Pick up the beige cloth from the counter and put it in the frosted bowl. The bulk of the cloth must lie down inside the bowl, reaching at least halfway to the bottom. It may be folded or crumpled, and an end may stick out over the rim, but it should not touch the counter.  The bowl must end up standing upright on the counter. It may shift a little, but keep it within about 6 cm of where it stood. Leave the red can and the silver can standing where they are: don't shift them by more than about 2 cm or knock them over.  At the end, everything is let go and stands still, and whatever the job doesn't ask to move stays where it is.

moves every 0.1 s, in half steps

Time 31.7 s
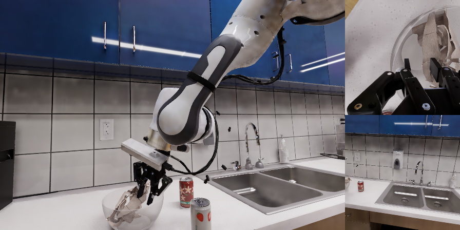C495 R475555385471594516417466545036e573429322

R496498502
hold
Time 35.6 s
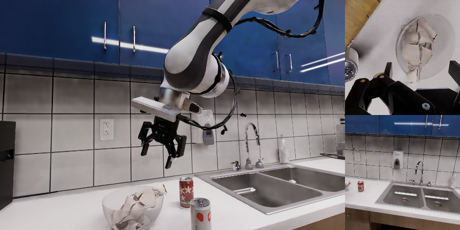C495 R484527378470594516417466545087e586415303

hold
hold
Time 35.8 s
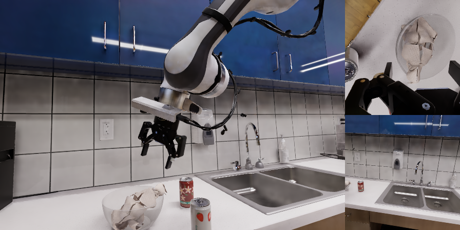C495 R484527378470594516417466545087e586415303

hold
hold
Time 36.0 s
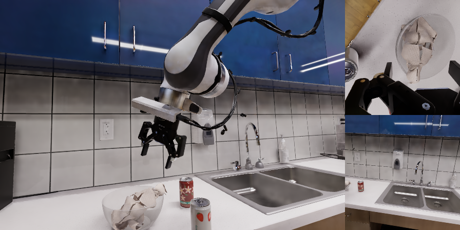C495 R484527378470594516417466545087e586415303

done
